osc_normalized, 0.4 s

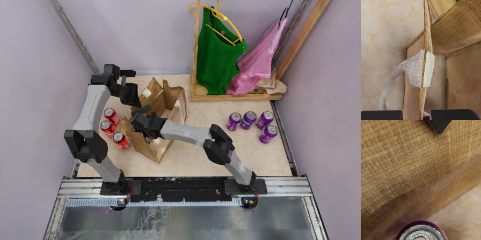R 270 170 95, 60 34 -72, 51 -86 1, 74. L 346 209 212, 31 -52 -80, -40 -83 39, 3. Camera -159 -17 942, 50 3 -86, 0 -100 -3

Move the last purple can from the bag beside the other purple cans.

[0.000, 0.002, 0.003, 0.000, 0.000, 0.000, -1.00, -0.003, -0.002, 0.000, 0.000, 0.000, 0.000, 1.00]
